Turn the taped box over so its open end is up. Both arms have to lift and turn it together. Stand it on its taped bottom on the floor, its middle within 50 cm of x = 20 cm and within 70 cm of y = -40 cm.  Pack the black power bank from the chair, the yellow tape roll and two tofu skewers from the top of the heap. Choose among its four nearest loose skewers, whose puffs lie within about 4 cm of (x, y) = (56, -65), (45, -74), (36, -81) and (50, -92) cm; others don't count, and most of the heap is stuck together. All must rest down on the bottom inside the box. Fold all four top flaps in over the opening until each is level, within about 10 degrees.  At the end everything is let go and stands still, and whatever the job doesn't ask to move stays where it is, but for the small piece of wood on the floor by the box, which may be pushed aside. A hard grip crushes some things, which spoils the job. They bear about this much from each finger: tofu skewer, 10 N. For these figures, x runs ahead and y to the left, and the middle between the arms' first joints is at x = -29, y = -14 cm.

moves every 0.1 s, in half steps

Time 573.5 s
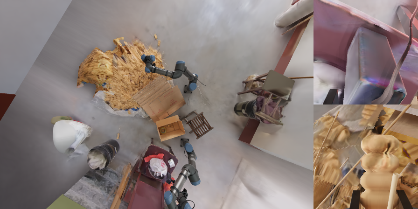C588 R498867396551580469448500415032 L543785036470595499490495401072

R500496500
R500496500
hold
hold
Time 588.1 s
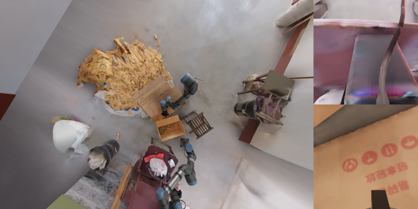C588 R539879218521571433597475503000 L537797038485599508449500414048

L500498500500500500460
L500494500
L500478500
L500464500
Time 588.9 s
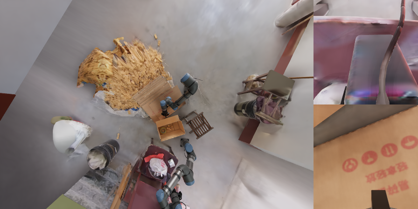C588 R539879218521571433597475503000 L537792038486599509449500414048

hold
hold
L510488515497506498490
L532468548488520493490
L564446582476538489490
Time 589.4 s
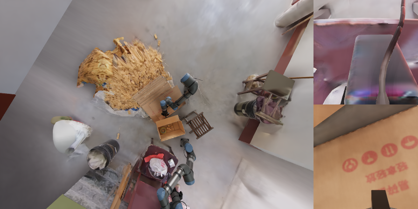C588 R539879218521571433597475503000 L540789043488599505443497418048

L586436591470550488490
L590440572469548489490
L568460543479534493490
L534482517489516496490
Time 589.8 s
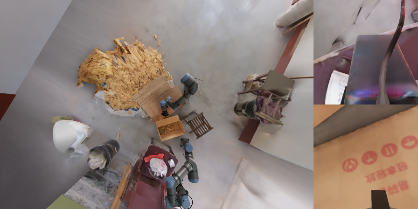C588 R539879218521571433597475503000 L554779055494599491423489437048

L510496503
hold
hold
hold
L501498507499506502490
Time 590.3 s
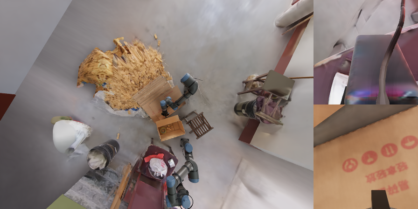C588 R539879218521571433597475503000 L555779055494599490422489438048

L505494528499520506490
L511488557499540513490
L521484584498560520490
L533482599499576527490
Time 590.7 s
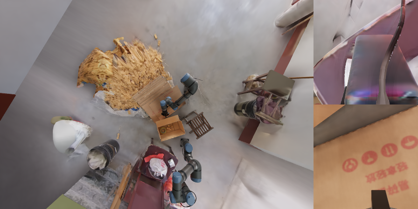C588 R539879218521571433597475503000 L558777066483598492410481461048

L546486605497588530490
L559492603498596536490
L568502591497602537490
L571510577498604540490
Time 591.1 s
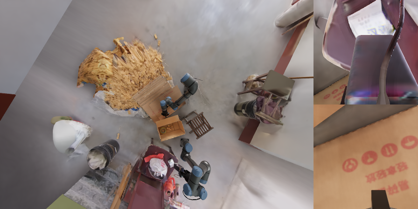C588 R539879218521571433597475503000 L569776084461592508410460519048

L569520560501600539490
L561526546502592538490
L551530531503580536490
L540530523503568532490
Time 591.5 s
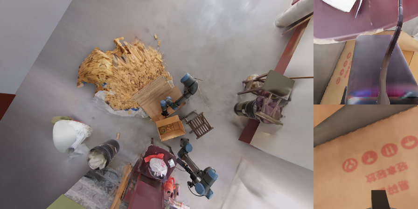C588 R539879218521571433597475503000 L580781092452581534446442561048

L529526514504552525490
L516516509503532515490
L505506503501514505490
hold
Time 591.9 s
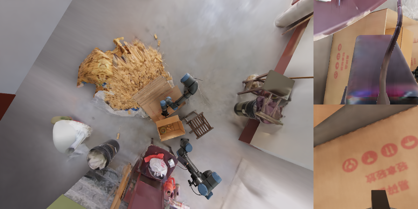C588 R539879218521571433597475503000 L583783093453576545464437569048

hold
hold
hold
L490504517500502500490
L466522559496508495490
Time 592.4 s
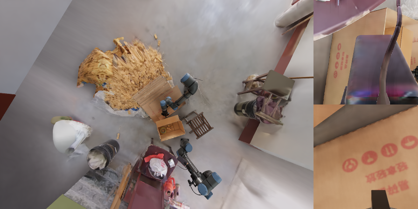C588 R539879218521571433597475503000 L582784095454576545464437569048

L434552619489516487490
L411590680482524478490
L408632726478530474490
L424678754474534469490
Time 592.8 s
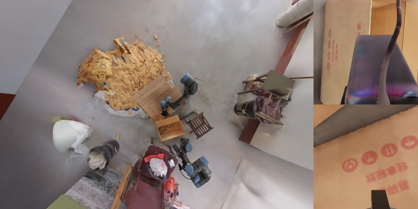C588 R539879218521571433597475503000 L567802128471586542468450580048

L460628666482524478490
L483656663480526479490
L509698671476528477490
L511680651477524480490
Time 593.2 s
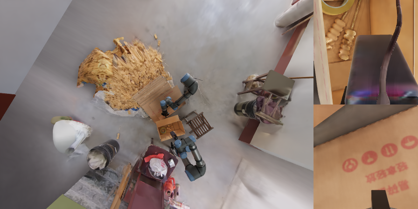C588 R539879218521571433597475503000 L564834161491594533477466591048

L536686619477524480490
L555712605475526479490
L554688591479524481490
L562672556479520484490
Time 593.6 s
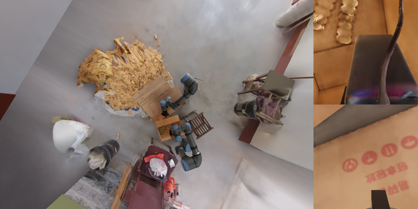C588 R539879218521571433597475503000 L572866178506598520487481597048

L572672534478520485490
L593714527471526481490
L573656505477518487490
L546596496486512492490
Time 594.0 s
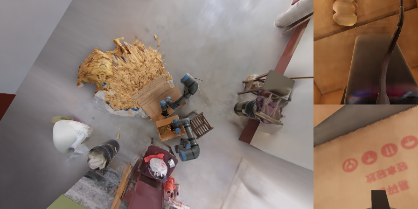C588 R539879218521571433597475503000 L585898182516599505499495600048

L521542496493504496490
L506510497
hold
hold
hold
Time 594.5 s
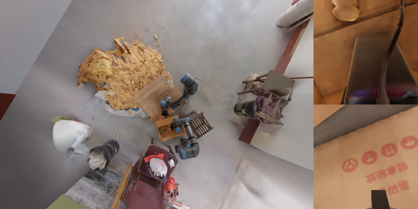C588 R539879218521571433597475503000 L586901181517598503500497600048

L503500499500500500515
L501500498500500500515
L501500498500500500515
L500498500500500500512
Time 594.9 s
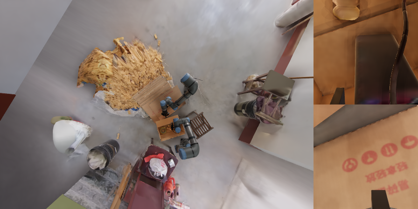C588 R539879218521571433597475503000 L587901181517598503500497600062

L498496499
L498494499
L497478498
L495466497
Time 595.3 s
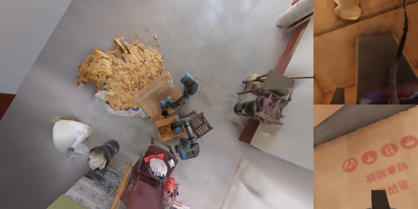C588 R539879218521571433597475503000 L586899181517598503500497600063

L490436494
L486420492
L483394490
L482386487
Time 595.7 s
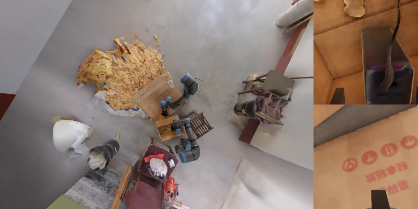C588 R539879218521571433597475503000 L584883179517598503500497600063

L480376486
L480374486
L479372488500500500460
L480372486500500500460
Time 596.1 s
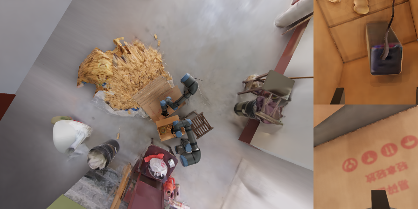C588 R539879218521571433597475503000 L581860177518598503500497600055

L480376486500500500460
L480380486502500501460
L486426492502500501468
L493468496502500501478
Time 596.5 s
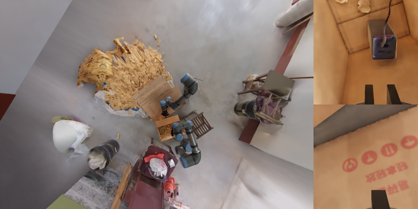C588 R539879218521571433597475503000 L578842175517598503500497600007

L500500500500500500487
hold
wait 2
L510502510499502502500
L539502536496506507500
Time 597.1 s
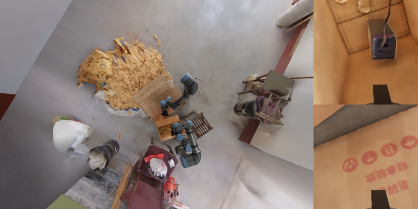C588 R539879218521571433597475503000 L579842176517599503501497600000

L579504568494512515500
L613504588494516522500
L630502588498516524500
L624500573500514521500
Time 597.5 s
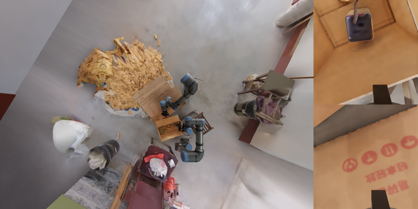C588 R539879218521571433597475503000 L598842190504600499510500600000

L591500547502510513500
L544500520501506505500
L511500504
hold
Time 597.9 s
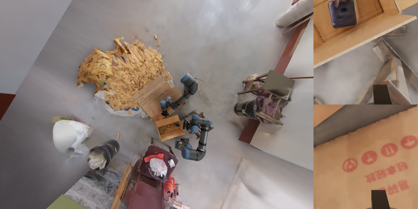C588 R539879218521571433597475503000 L607842195500600500513500599000

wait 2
L469532498500496500500
L400606486500490500500
L338670461500484500500
L351660447498484499500
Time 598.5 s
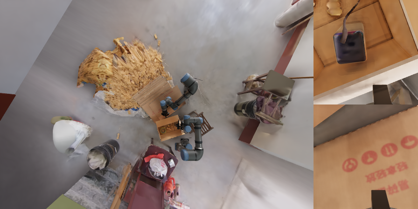C588 R539879218521571433597475503000 L588862191500600500507500600000

L421584464498492499500
L479524488
hold
hold
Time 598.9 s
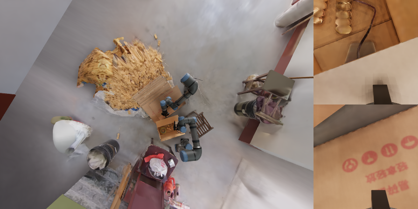C588 R539879218521571433597475503000 L582869188500600500505500600000

hold
L491496504499496502500
L459484511501488505500
L410464520501476510500
L359448521502464513500
L321436511503456515500
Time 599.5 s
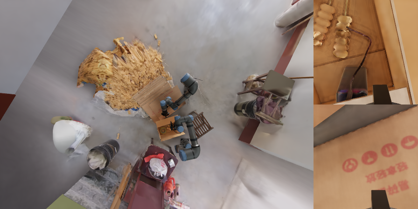C588 R539879218521571433597475503000 L564862191494600500489499599000

L290430488502450517500
L274426461501446519500
L270428431498444520500
L283432404498446520500
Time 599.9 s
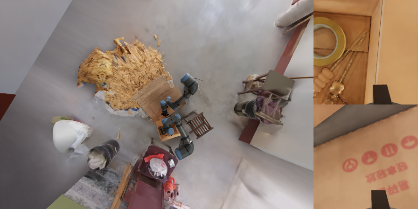C588 R539879218521571433597475503000 L524849183482598497457495590000

L306438387496450519500
L340448386496456516500
L379462401496466511500
L428478433499478506500
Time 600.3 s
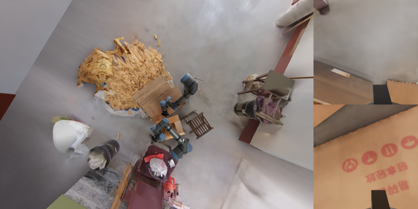C588 R539879218521571433597475503000 L496840164475596489436492576000

L468490468501490503500
L493498492
hold
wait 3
L511518509500504496500
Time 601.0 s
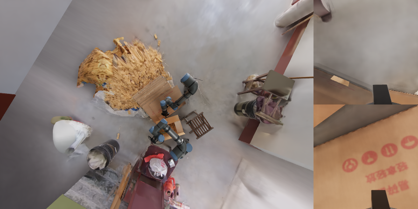C588 R539879218521571433597475503000 L494839162475596489434491575000

L546564528501510482500
L593618551505520466500
L627646556508524458500
L631636545508522458500
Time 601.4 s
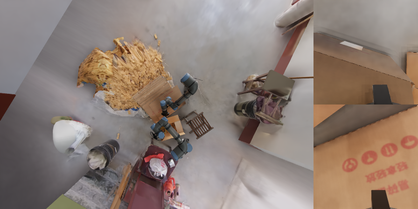C588 R539879218521571433597475503000 L511860170494600494442502582000

L600594527505514471500
L549544512503508486500
L514510503
hold
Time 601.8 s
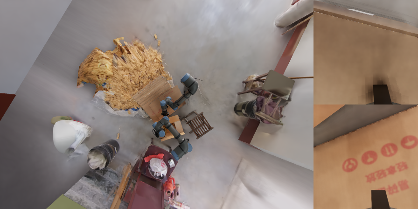C588 R539879218521571433597475503000 L520869172503600495447505584000

hold
hold
L507488495500498500500
L528462479500496500500
L557428452502492501500
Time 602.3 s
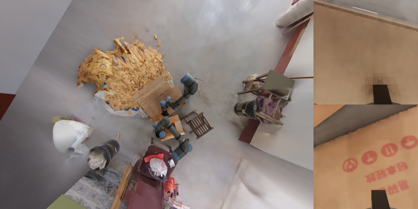C588 R539879218521571433597475503000 L523865170503600496445505584000

L588398423502488501500
L610386399502484504500
L627386382502484504500
L633398368502484504500
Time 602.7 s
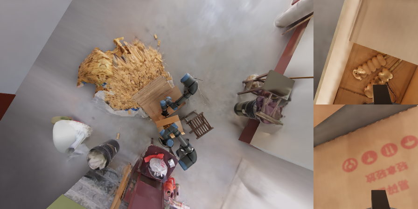C588 R539879218521571433597475503000 L543845151501600497438503578000

L631416363503484502500
L622436367503484502500
L607458381503486502500
L582474404502488501500
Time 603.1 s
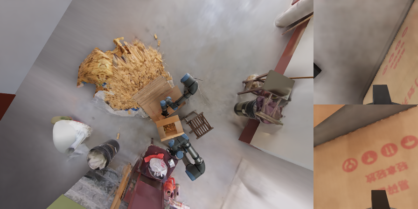C588 R539879218521571433597475503000 L564834128500600500431500572000

L551488439500492500500
L522496473
L506500494
hold
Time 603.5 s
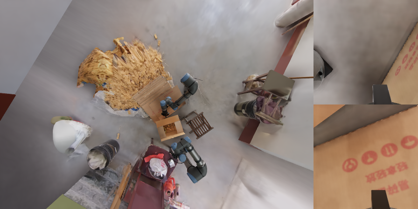C588 R539879218521571433597475503000 L569833123500600500429500570000

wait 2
L489518524500506500500
L463562585500524500500
L438624658500546500500
L435668698500558500500
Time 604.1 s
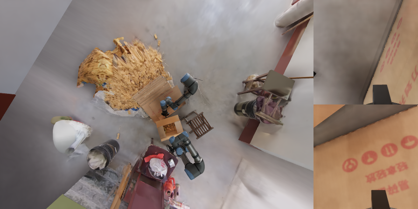C588 R539879218521571433597475503000 L561847141500600500442500582000

L454676686500556500500
L477632630500540500500
L491566560500520500500
L498518515
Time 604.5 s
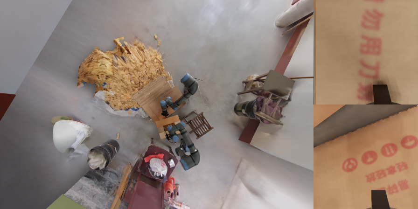C588 R539879218521571433597475503000 L557867162500600500462500593000

hold
hold
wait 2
L499482497
L500464496
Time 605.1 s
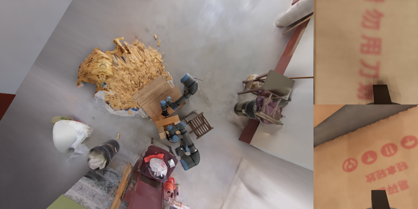C588 R539879218521571433597475503000 L557866162500600500462500593000

L504428484500500500540
L507410476500498500540
L513392457500498500540
L515392446500500500540
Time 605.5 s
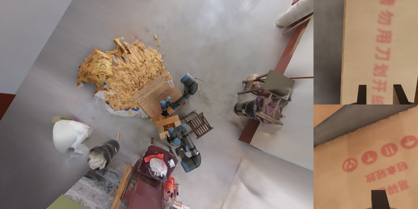C588 R539879218521571433597475503000 L559850156500600500462500592031

L520396429500500500540
L524406422500500500540
L517444445500500500539
L507476476500500500527
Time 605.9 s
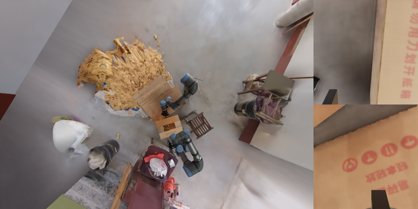C588 R539879218521571433597475503000 L562836145500600500462500592079

L498498499500500500514
hold
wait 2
R504496489
R507492479
